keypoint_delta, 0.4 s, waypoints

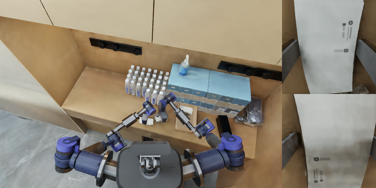R 160 1446 653, 0 100 1, -22 -1 98, 72. L 16 1438 630, 0 100 0, 22 1 97, 61. Camera 1462, -2 84 54, 100 2 0

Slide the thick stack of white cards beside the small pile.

R499500501496499519507501476 L497503501497500488502500511
